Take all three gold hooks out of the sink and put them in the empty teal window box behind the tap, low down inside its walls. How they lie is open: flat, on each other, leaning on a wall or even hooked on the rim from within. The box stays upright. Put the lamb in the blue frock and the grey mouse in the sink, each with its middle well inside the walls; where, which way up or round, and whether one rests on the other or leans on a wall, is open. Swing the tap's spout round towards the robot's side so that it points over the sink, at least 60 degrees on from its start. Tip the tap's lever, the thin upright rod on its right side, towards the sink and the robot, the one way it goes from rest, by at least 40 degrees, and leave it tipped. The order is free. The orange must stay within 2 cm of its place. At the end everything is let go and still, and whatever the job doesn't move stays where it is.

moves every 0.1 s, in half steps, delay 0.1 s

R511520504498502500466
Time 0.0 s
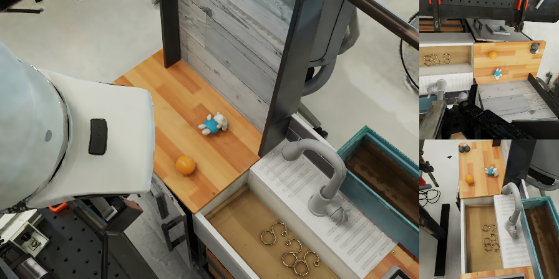C561 R468608298500594535429475566088e365534214

R524542510496502501466
R539566515494504499469
R550582519492506500479
R553584523490506500489
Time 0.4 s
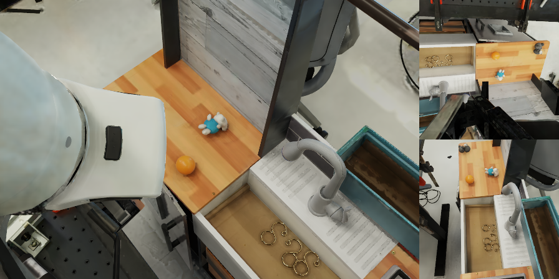C561 R470613299500594534430476567060e368531217

R555586522490504502500
R557586524490504502500
R560586525492506500500
R549562521494504501500
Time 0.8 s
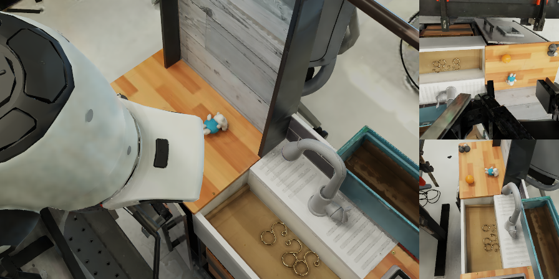C561 R476626301501596529432480570054e379524225

R551560521494504501500
R555562524494504501500
R562570527494504499500
R551556523
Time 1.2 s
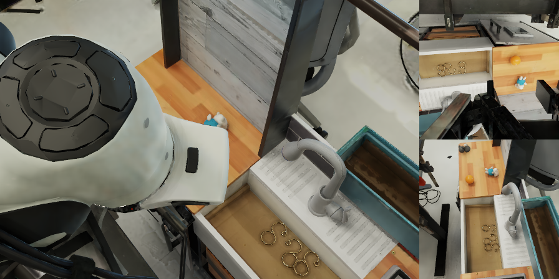C561 R481636303501597525434482573054e390519233

R555562522494502499500
R559566523494504499500
R564574525494504499500
R555560520
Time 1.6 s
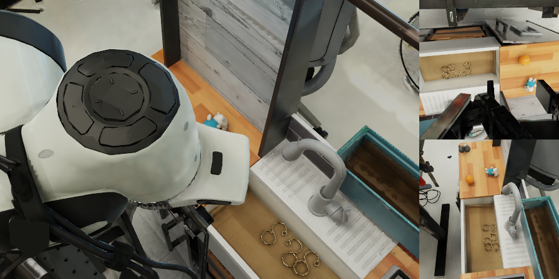C561 R487646306502598522436484575054e401517242

R557564520494502499500
R561568523494504499500
R566576524492504500500
R557562520494502499500
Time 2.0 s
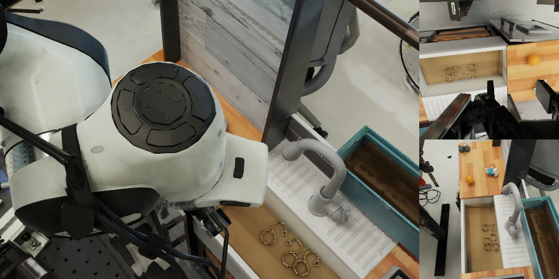C561 R492655308501598519438486577054e412518253

R559568521493502497500
R561572523493502497500
R566578524491502498500
R555562522493502497500
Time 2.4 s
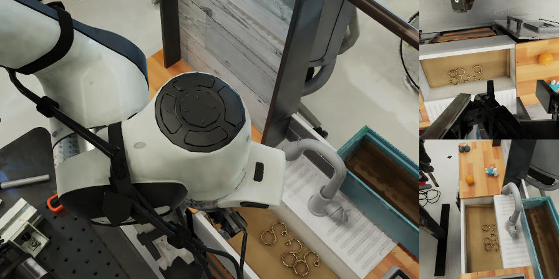C561 R498665310501599515440488579054e422521264

R556566526493502497500
R559572530493502497500
R563580531493502497500
R554564526495502497500
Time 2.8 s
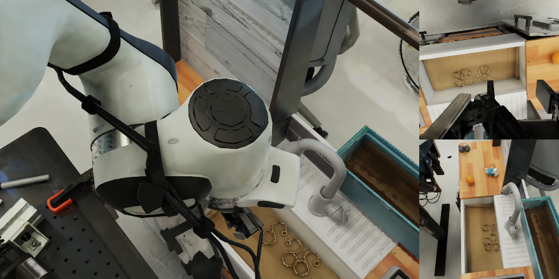C561 R504675312501599511442492581054e430526274

R556570526495502497500
R558572526495504497500
R564580529493504497500
R553564524495504497500
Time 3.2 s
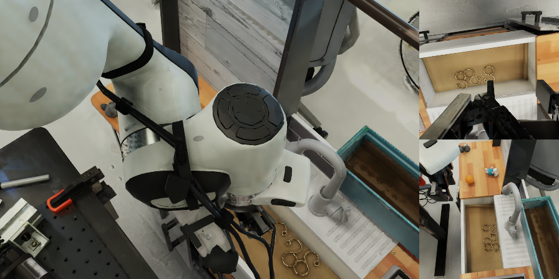C561 R508683314501600508443494582054e437533281

R556570526495506497500
R558574528496508499500
R563580531496508499500
R554564526498508498500
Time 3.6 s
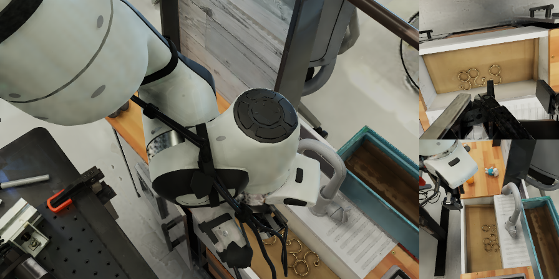C561 R515694316502600503444498583054e444542289

R554570526496508499500
R554574526496508499500
R559582530496508499500
R548566526496506501500
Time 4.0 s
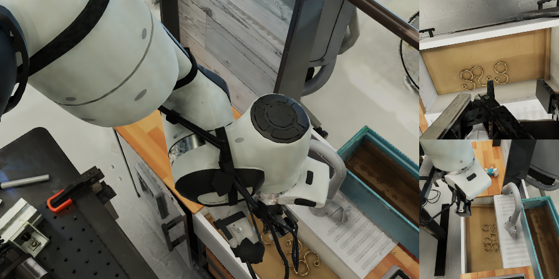C561 R521704319502600500446501584054e449551295

R545574524496506501500
R545578522496506501500
R545584522496506501500
R543594520496506503500
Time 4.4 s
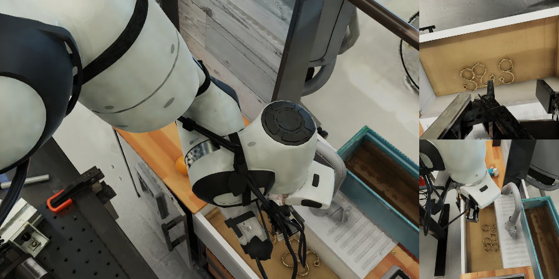C561 R526715321503600497448504585054e453562300

R538600519
R534590518
R528586517
R524576518
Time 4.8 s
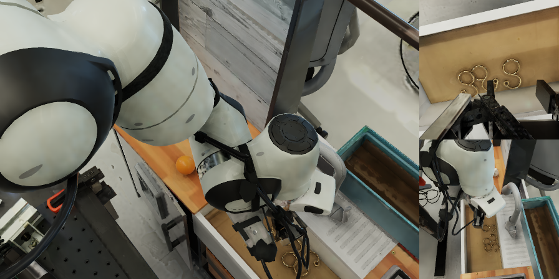C561 R529728322503600495449506586054e457574303

R521564516
R519554517
R519540515
R517534515
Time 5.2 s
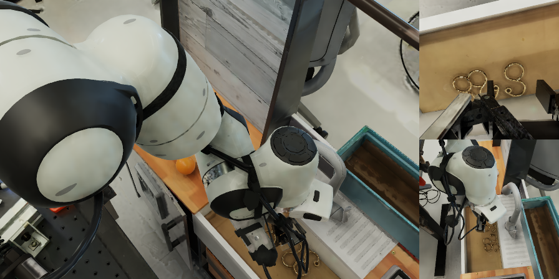C561 R530737322502600494449506586054e460583303

R515528515
R515524513
R513524514
R512522512
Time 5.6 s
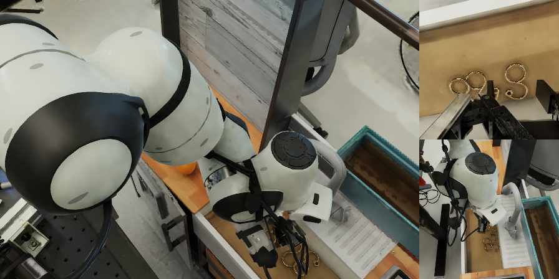C561 R531741323502600495449506586054e460587303

R512524512
R512520512
R512514510
R510508510
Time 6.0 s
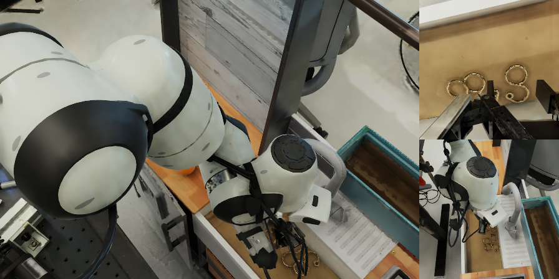C561 R531744323502600495449506586054e461590303

R510504510
R510502510
R510502510
R508502509
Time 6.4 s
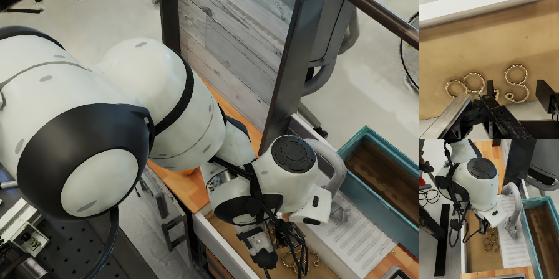C561 R531744323502600495449505586054e461591303

R505502505
hold
hold
hold
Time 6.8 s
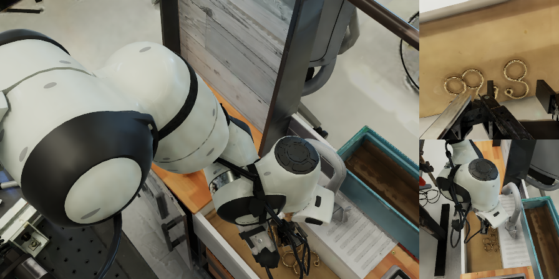C561 R533745324502600496450504587054e462591302

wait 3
R496516503
R495534505
R495534505
R497542505
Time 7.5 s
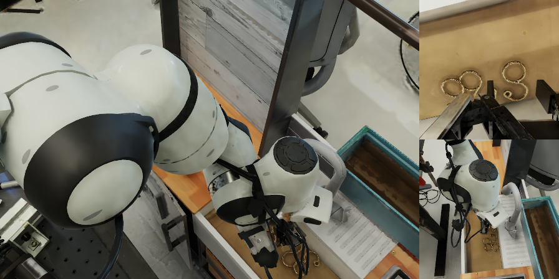C561 R532747325502600496450504586054e462593302

R499540504
R501534506
R503530506
R505526503
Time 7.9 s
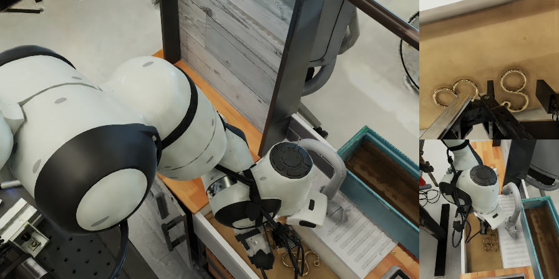C561 R531752325501600496450504586054e462598303

R505524503
R504522501
R504522501
R504522501
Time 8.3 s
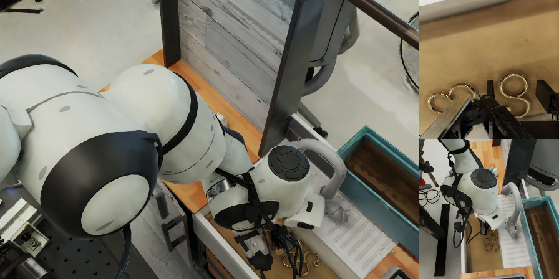C561 R530755325501600496450504586054e462601303

R504518501
R506514501
R506508501
R507504503
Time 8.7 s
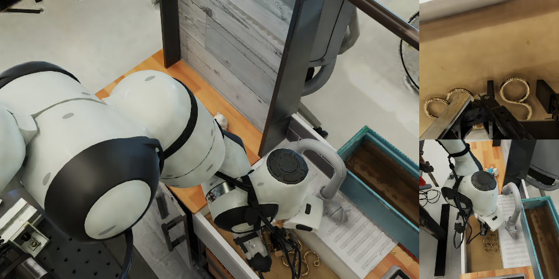C561 R530758325501600496450504586054e462603302

R504504501
R504504501
R502502500
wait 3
R502502500500500498460
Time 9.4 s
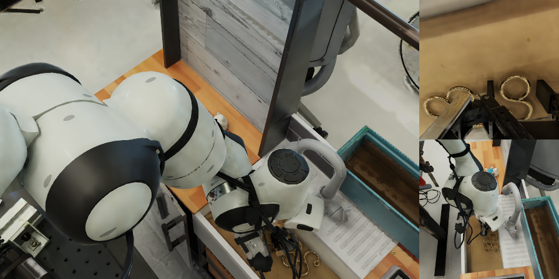C561 R531758325501600496450504586054e462604302

R502502500500500498460
R500504498500500498460
R493506497498500500460
R489508498498500500466
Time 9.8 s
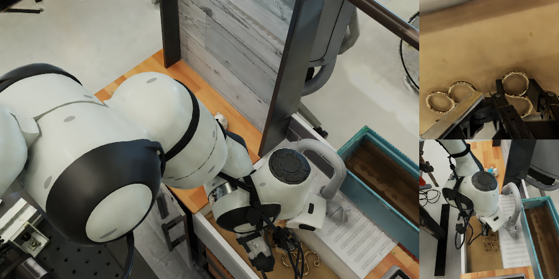C561 R532757326503600496450504586034e462604302

R489508498498500500466
R489506498498500500466
R489506498
R489506498
R489506498
R489506498
R489506498
R489506498
R489506498
R489506498
R489506498
R489506498
R489506498
R489506498
R489506498
R489506498
R489506498
R489506498
R489506498
R480490490
R468472480
R465440476
R463410474
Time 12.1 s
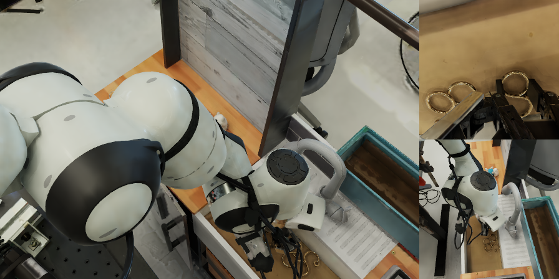C561 R532757326503600497450505587034e462603302

R474364479
R487324484502496500490
R490346488
R499338472504490497490
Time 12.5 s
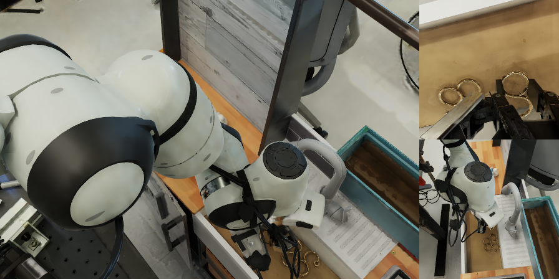C561 R530749324504600496451505587034e462594303

R508338458505486495490
R522330443511482492490
R515362448509486494490
R518358446511484494490
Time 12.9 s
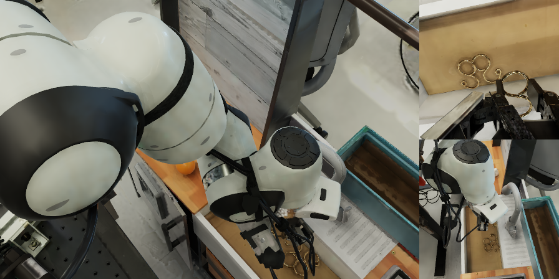C561 R535728321508600500447504584034e461576298

R521352451515480491490
R530338452518476488490
R544330463519478484490
R556328475521478482490
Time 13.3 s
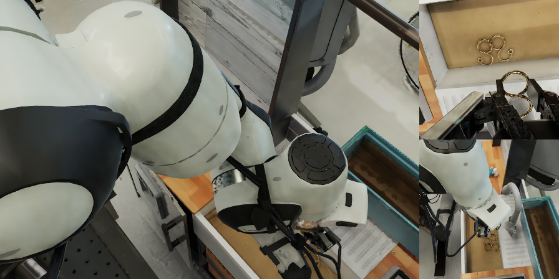C561 R541713316512599507441502581034e462564290

R558356497519482482490
R554386516517486483490
R550414529513490483490
R538440527510492488490
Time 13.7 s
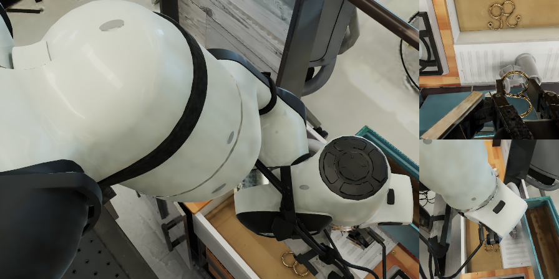C561 R553693315520596518435499576034e462553278

R546450536510494488490
R558450540512496486490
R572448545513498483490
R562460535510498486490
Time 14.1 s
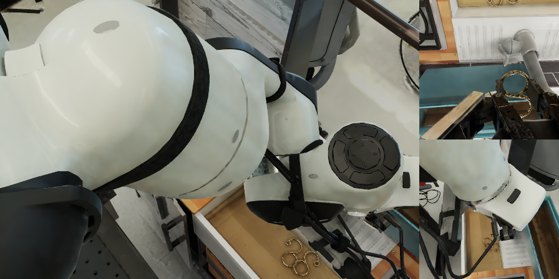C561 R560686322527593524434500575034e462553276

R566470538510498488490
R572476545510498488490
R565480541508498490490
R565496543505498493490
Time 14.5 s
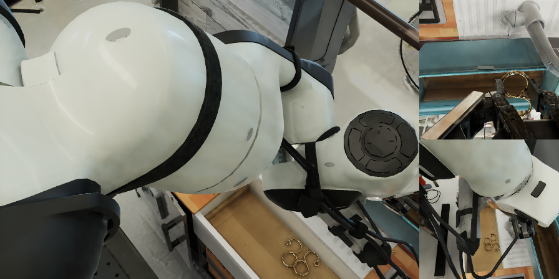C561 R569682328532591528434500575034e464556276

R561510543502498498490
R547526536498498502490
R533536526497498505490
R523542512495498505490
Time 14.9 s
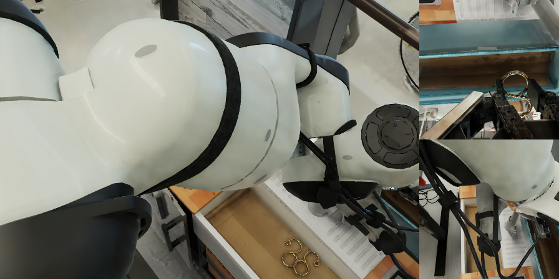C561 R576684333533590530434499575034e467563278

R515542505493498505490
R512524500494498503490
R510520500494498503490
R508514500494498503490
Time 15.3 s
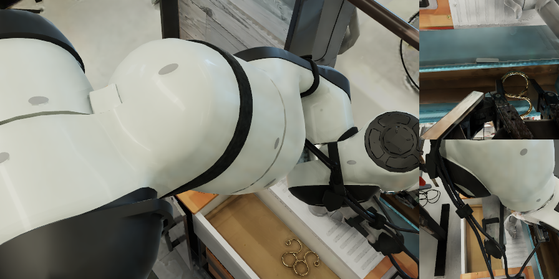C561 R577691334531591529434499575034e470569280

R506514501494498503490
R506506501494498503490
R506504501494498503490
R506502499494498503490
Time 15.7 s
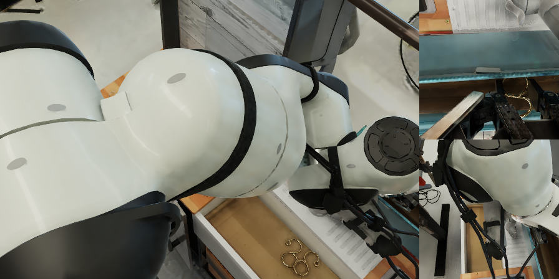C561 R577696334530591528434499575034e471572281

R506504499494498503490
R504506499494498503490
R504506499494498503490
R504502499
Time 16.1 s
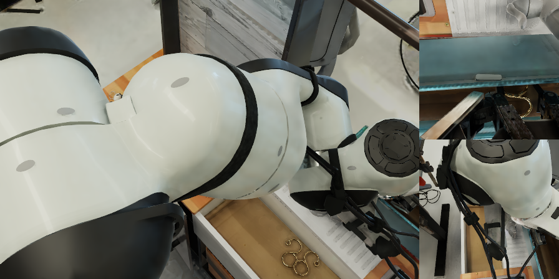C561 R577698334529592527433499575034e471574282

R506494499
R506490499
R506486499
R504486499
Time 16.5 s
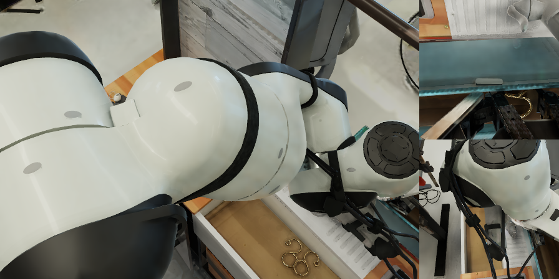C561 R577700334529592527433499575034e471576282

R504486499
R502486500
R502488502
R500490500
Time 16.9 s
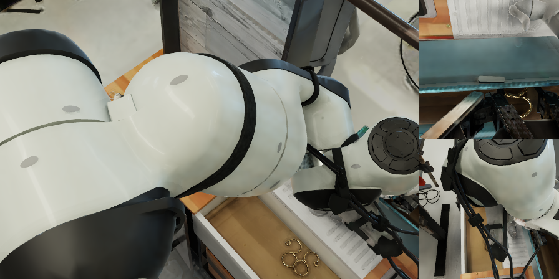C561 R577699333528592526433500574034e471576283

R498492500
R498494498
R498496498
R498496498
R498496498
R496498499
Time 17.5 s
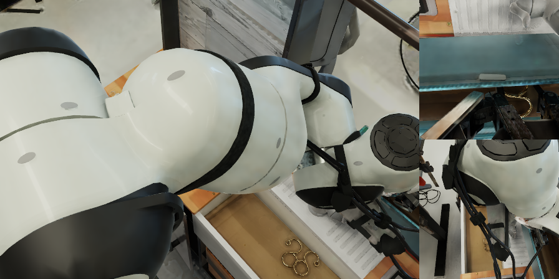C561 R578698334528593525433500574034e471575283

R496500499
R493502497
R493502497
R495502497
R495502497500502502514
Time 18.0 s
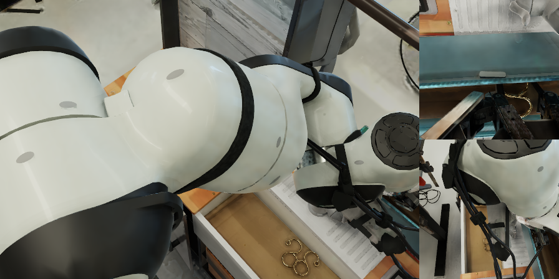C561 R578698334528593525433500574034e471575283

R495502497500502502513
R498500498500500500513
R498500498500500500506
hold
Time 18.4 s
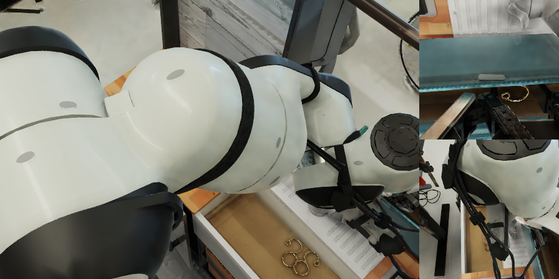C561 R578698334528593525433500574047e471575283

hold
hold
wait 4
R502476502502500498500
R504452501503500495500
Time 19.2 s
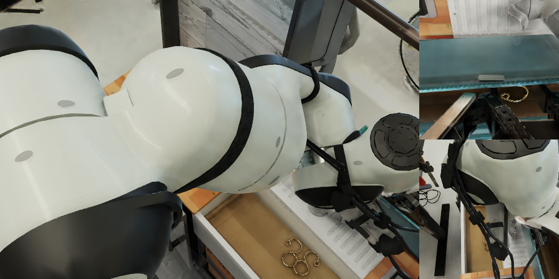C561 R577698333528593525433500574047e470574283

R500424498506500491500
R493402493510500488500
R467414476507500493500
R441434458502498500500
